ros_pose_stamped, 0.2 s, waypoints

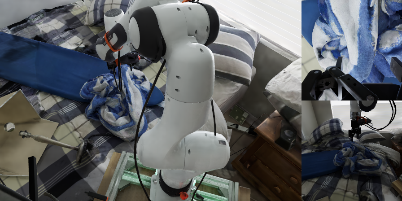R 456 372 243, 5 2 -100, -47 88 -1, 78. Camera -264 14 1067, 56 17 -81, 27 -96 -1
pose: {position: {x: 0.4559, y: 0.3717, z: 0.2427}, orientation: {x: -0.243, y: 0.970, z: 0.003, w: 0.024}}
gripper: {position: 0.0781}

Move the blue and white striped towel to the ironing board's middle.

pose: {position: {x: 0.4650, y: 0.3818, z: 0.1995}, orientation: {x: -0.237, y: 0.971, z: 0.015, w: 0.026}}
gripper: {position: 0.0777}
